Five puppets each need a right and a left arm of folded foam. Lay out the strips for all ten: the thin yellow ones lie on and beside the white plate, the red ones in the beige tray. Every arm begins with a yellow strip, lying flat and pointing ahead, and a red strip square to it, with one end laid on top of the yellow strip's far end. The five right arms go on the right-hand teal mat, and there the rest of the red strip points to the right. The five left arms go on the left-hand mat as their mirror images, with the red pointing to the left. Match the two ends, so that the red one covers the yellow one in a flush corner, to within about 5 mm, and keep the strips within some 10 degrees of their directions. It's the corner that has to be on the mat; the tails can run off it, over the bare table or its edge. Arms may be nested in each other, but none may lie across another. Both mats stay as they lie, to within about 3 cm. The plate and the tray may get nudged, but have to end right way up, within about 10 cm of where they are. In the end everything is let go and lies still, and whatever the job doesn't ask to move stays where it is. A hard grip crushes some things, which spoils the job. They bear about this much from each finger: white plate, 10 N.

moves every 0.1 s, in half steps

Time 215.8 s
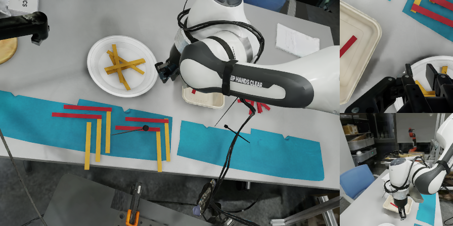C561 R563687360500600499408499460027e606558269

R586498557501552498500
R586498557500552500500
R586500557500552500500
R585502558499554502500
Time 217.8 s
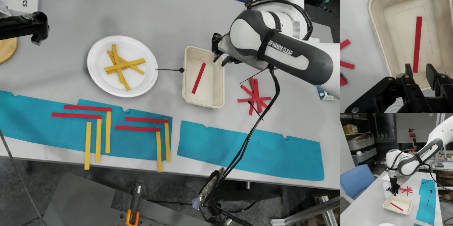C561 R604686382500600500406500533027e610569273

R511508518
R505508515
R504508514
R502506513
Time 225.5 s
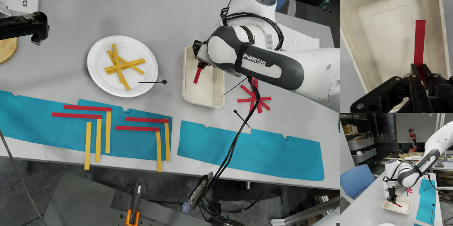C561 R593699383500600503404499529011e607575279

R438462428490464499490
R430468425493456499490
R427468428496452499490
R427466431497450497490
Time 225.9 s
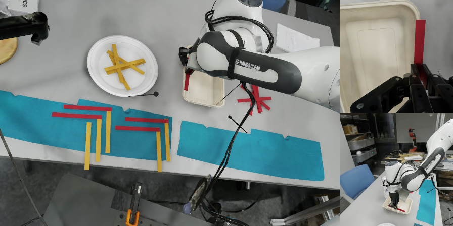C561 R581699375499600500401499511011e606570277

R428466434498448499490
R431466437500448497490
R431466439500448497490
R432466441500448497490
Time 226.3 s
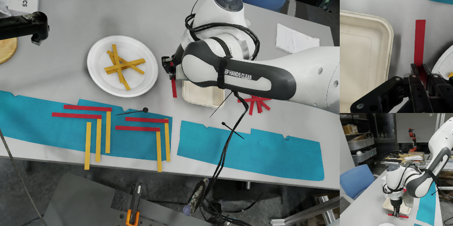C561 R568699367498600499401498487011e605567277

R432466441500448497490
R434466442503448497490
R435468443503448497490
R434468445501448496490
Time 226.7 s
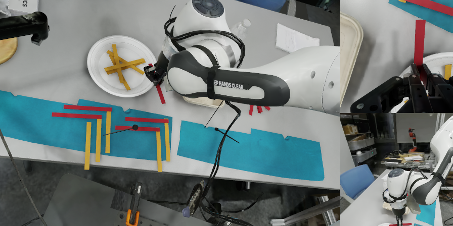C561 R554698360498600499407498463011e604565276

R435468446501448496490
R434468451502448494490
R434470453502448494490
R434472453502448494490
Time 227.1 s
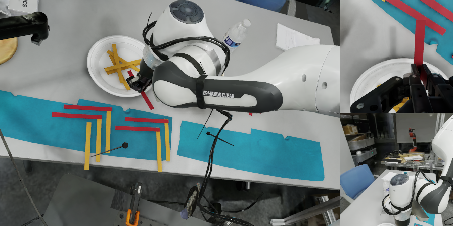C561 R542698352497600498418497442011e602564277

R433472455502448494490
R435472456505448494490
R436472458505448494490
R436472458505446494490
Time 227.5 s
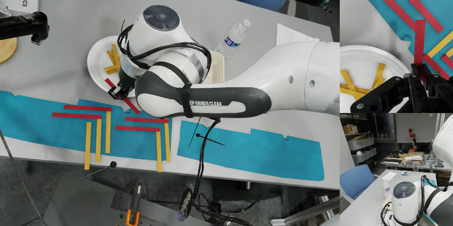C561 R529698344497600498435497424011e599563279

R436472460504446493490
R435472462504448493490
R435472462504448493490
R437474463504448493490
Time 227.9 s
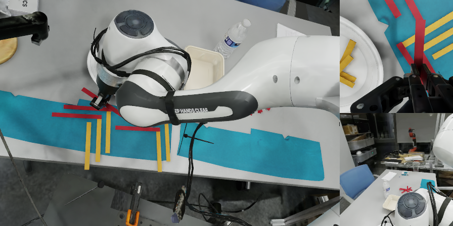C561 R515697337497600498455497411011e595563282

R437476463504448493490
R438480464504448493490
R438484464504448493490
R441498467504448493490
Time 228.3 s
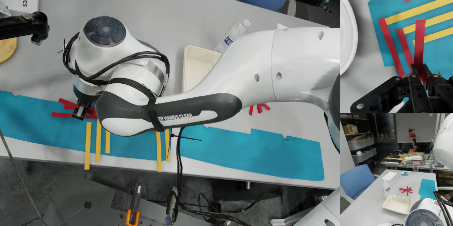C561 R505697331497600499474498403011e590563284

R443514468504448493490
R454536476501454493490
R469550486501462493490
R484548500500470494490
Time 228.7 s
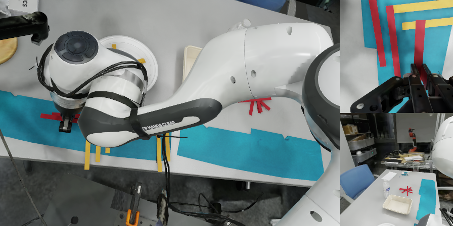C561 R495703324498600499498499400011e584567289

R495544512501480496490
R501536520501488496490
R504530522503492497490
R502522523503492497490
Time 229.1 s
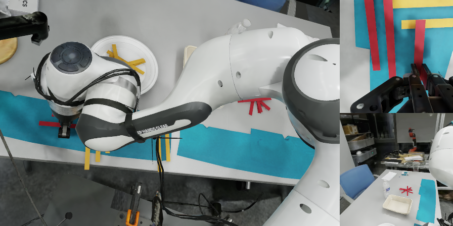C561 R494710322499600498503499400011e582572292

R502516523503494497490
R499508523503494497490
R500504524504496498490
R502504523504496498490
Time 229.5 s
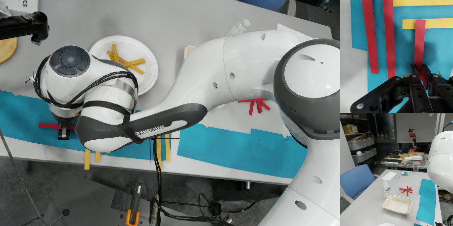C561 R494713322499600498504498400011e582575294

R502506523
R502506523
R500500521
R499494523
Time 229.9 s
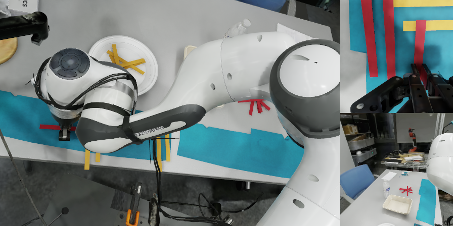C561 R494715323500600498505498400011e581576294

R499492523
R499492523
R499492523
R499492523
R500494521
R499494513
R502496504
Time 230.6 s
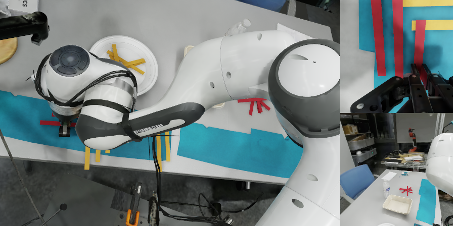C561 R494715325500600500504500400011e581576294

R501496498
R503496497
R503496497
R503496497
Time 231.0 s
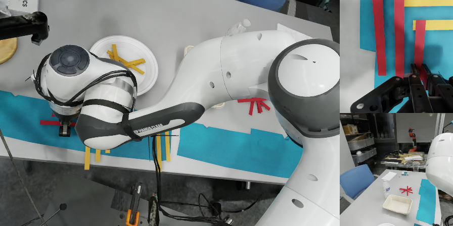C561 R494715326500600500505500400011e581576294

R503496497
R503496497
R503496497
R503496497
R503498497
R505498497
R505498497
R504498498
R506498500
R504498501
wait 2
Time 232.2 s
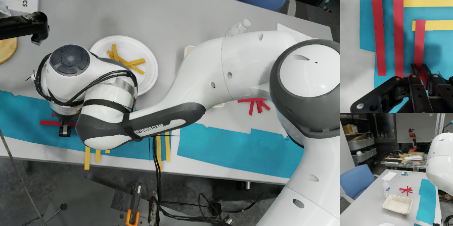C561 R494715325500600500505500400011e581576294

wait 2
R499496502
R499492504
R499494504
R499498504
hold
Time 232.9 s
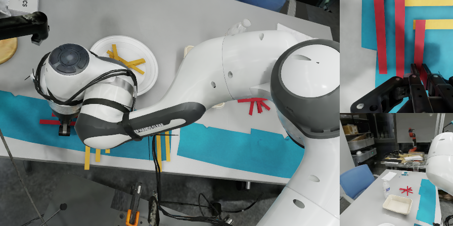C561 R494714326500600500506500400011e581576294

hold
hold
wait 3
R500500506
R500500506
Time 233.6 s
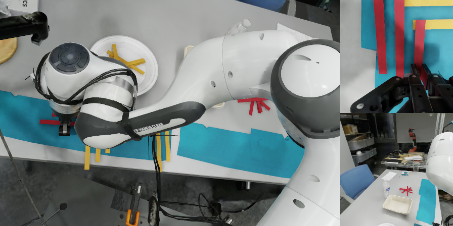C561 R494714326500600500505500400011e581576294

hold
hold
hold
hold
hold
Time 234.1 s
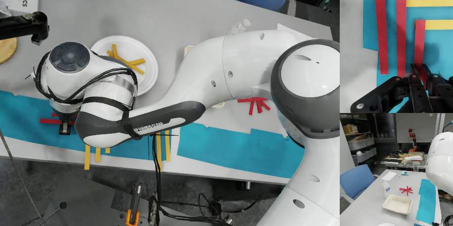C561 R494714326500600500505500400011e581576294

R498502499500500500514
R498502499500500500510
R498502499500500500510
hold
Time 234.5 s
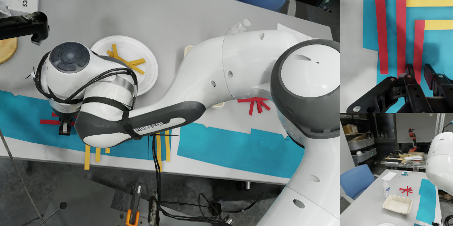C561 R494714326500600500505500400022e581576294

R500480500
R500458500
R513420522500492500500
R528390541501486498500
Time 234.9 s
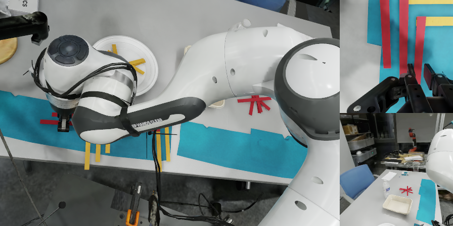C561 R493709328500600499507499400021e582573293

R547378559501480498506
R561380570501478498506
R564404569501478498505
R560426568500480500500
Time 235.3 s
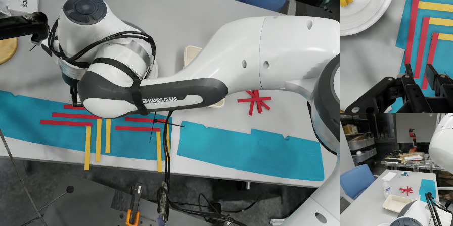C561 R500692339501600500518500402027e586565287

R543456551499486502500
R539470555500488503500
R540478564500488503500
R546484575500486503500
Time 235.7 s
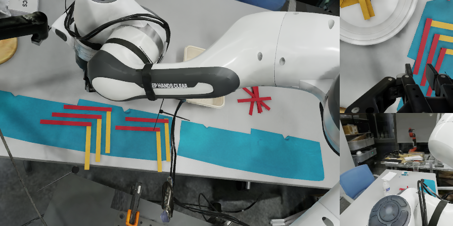C561 R506687348502600501525500403027e589563285

R550490583497486503500
R547496586496486505500
R546504588498486506500
R546510588496486507500
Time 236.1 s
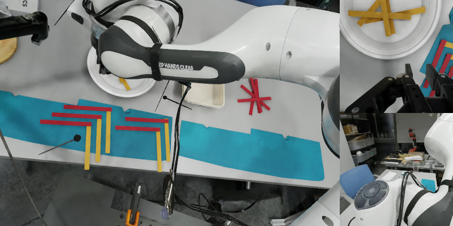C561 R514684360503600501533500406027e590565286

R547514586496486507500
R545516582496486507500
R541518578496488505500
R533518563496490505500
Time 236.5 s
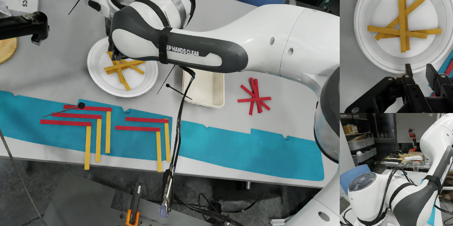C561 R520684370502600501540500408027e591569287

R525518554496492505500
R521518545496494505500
R518518540
R518518534
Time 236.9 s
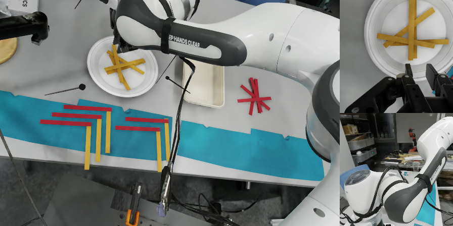C561 R523684377501600501544500410027e591573289

R518518529497500503500
R516518522
R517520520
R517520520
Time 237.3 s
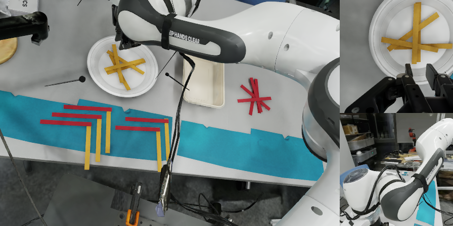C561 R525684380501600501545501411027e591574290

R518518521
R515518519
R512518513
R511520509
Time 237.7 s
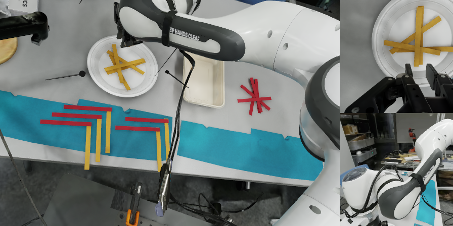C561 R525684382501600501545501411027e590575290

R510520506
R512520505
R509516505
R506512502
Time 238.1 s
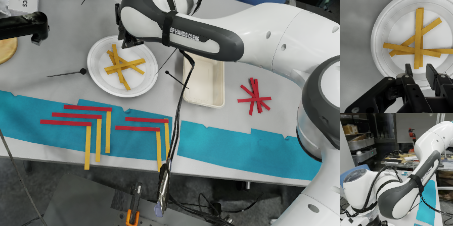C561 R527686383500600500544500410027e590577291

R502506501
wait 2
R500494500
R500494500
R500494500
R500494500
R501496498
R501496498
R501496498
R504498498
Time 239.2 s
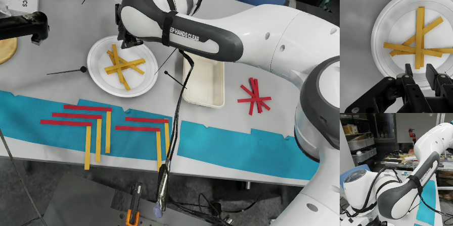C561 R526687383499600500544500410027e591578291

R513516498
R524534497
R535560496
R542580497
R537592500
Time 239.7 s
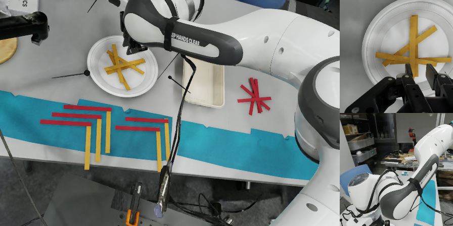C561 R531691381502600498544497410027e591579291

R526594504503498505500
R512578508505498507500
R502568510506498508500
R497560513508498507500
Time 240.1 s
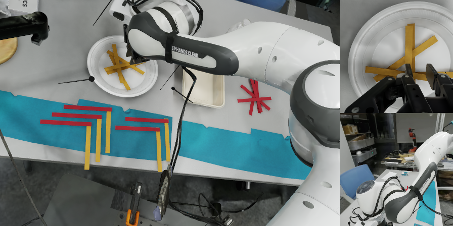C561 R536703380503600497544496410027e593584292

R494554513506498505500
R491548513506500505500
R490544515506500505500
R490536515506500505500
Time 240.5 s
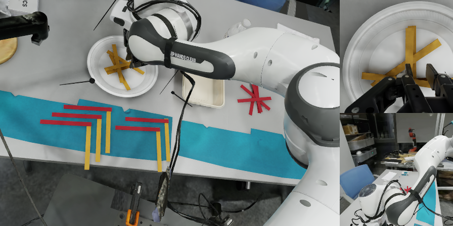C561 R537707380502600497544496410027e593587292

R488536514506498505500
R488536514506498505500
R488534514506498505500
R488532514507500504500
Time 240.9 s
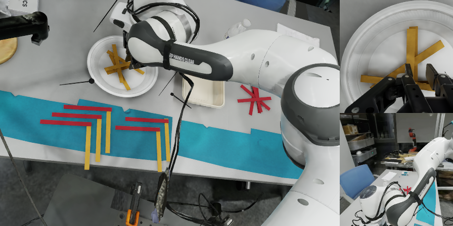C561 R537710380502600497544496410027e592589293

R489528512507500504500
R489526512507500504500
R488524511505500504500
R488524511505500504500
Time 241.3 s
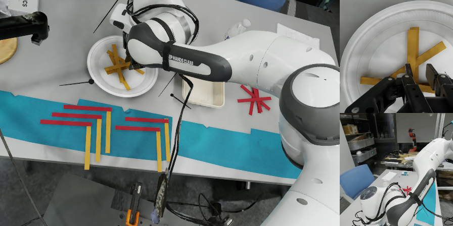C561 R537711381502600497545497411027e592590293

R488524511505500504500
R489522509505500504500
R489522509505500504500
R489520509505500504500
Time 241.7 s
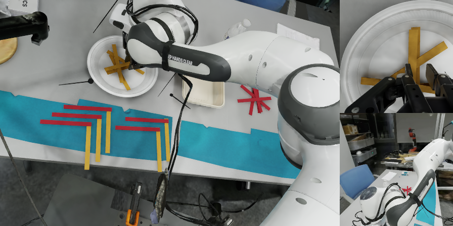C561 R536711381502600497544497410027e592590293

R489520509506500502500
R491518508506498502500
R493514505
R496506502
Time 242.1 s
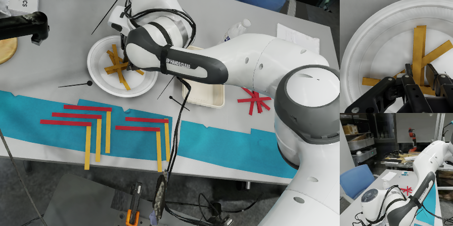C561 R535714382501600499545499411027e592592293

hold
hold
hold
hold
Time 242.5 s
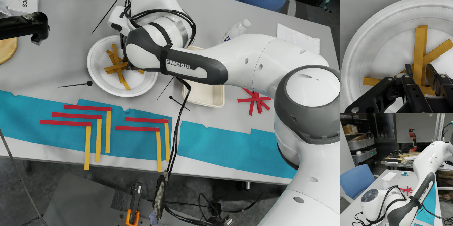C561 R535714382500600500546500411027e592592293

hold
R500502500500502500473
R500502500500502500473
R500502500500502500476
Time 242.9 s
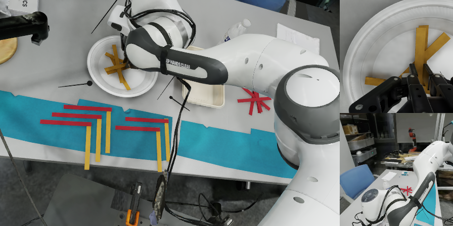C561 R535713382500600500545500411013e592592293

R501504498500500500485
R503504497498500499489
R503504497498500499489
R503504497498500499489
R503504497
R503504497
R501504498
R501504498
R501504498
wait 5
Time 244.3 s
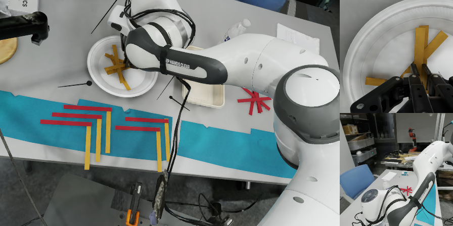C561 R535714382500600500545500411012e592592293

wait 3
R501480498
R501456498
R510428485499510502490
R520400475499518502490
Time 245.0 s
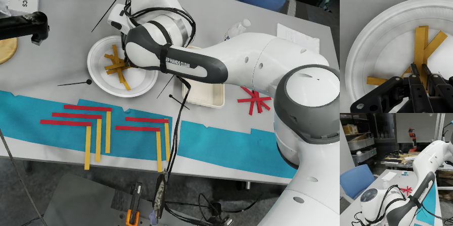C561 R535712383501600500543500410012e592591293

R535400451499532502490
R548412430499542502490
R556436411497550500490
R556454403497554500490
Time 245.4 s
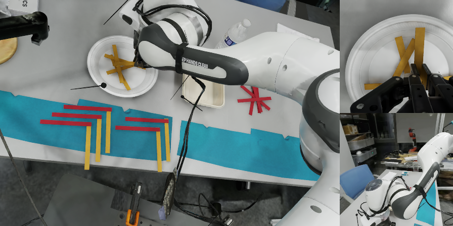C561 R542704377501600500522499403012e598583288

R549462405500554503490
R546466408502554504490
R548468409503554503490
R551468412503556500490
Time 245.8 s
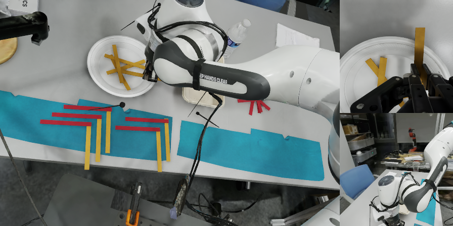C561 R549703366500600498493498400012e605577281

R551468412503556500490
R552468413504556498490
R552468413504554498490
R554470414504554498490
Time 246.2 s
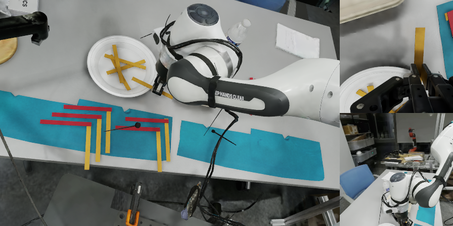C561 R557703356499600498464497407012e610571274

R554470414504554498490
R554470414505554497490
R554472414505554497490
R551472414505554497490
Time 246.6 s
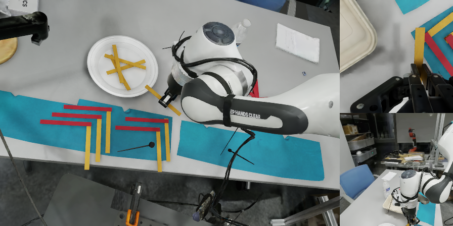C561 R564703347499600498442498419012e613565268

R551472414504554498490
R551472414503554497490
R551472414503554497490
R551474414504554495490
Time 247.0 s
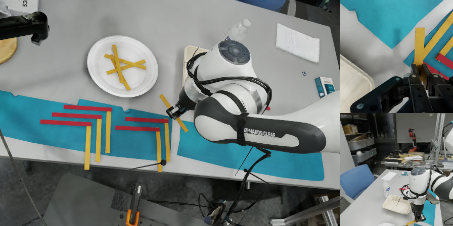C561 R573702336499600498419498442012e614559260

R550474416505554497490
R548474415505554497490
R548480415504554498490
R548486415503554497490
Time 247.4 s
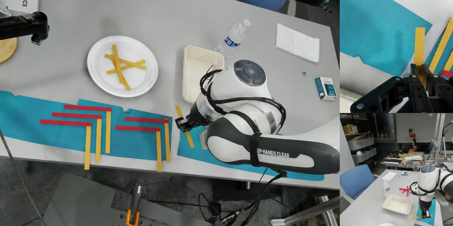C561 R582703326499600499406499467012e614554254

R543504421503552497490
R534514431503546497490
R518514446503536500490
R506516463503522500490
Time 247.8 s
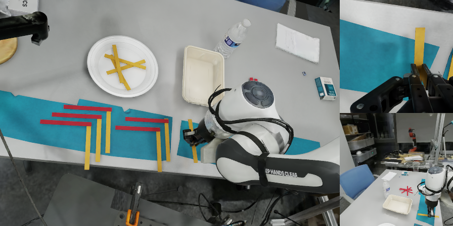C561 R588706318500600498401500488012e615552251

R496518478504512501490
R491520486503506503490
R485520492
R486518498
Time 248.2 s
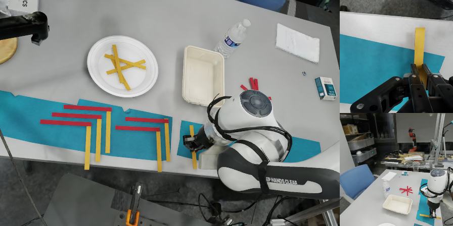C561 R590711314501600498400501494012e616554252

R486512504
R486510504
R485510505
R485510505
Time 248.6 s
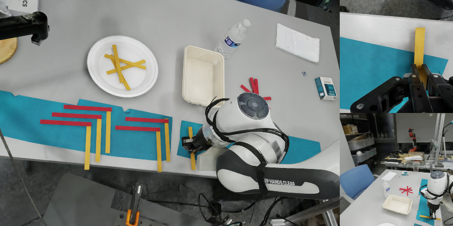C561 R590714314501600498400501494012e617557253

R485510505
R485504505
R485498505
R486494504
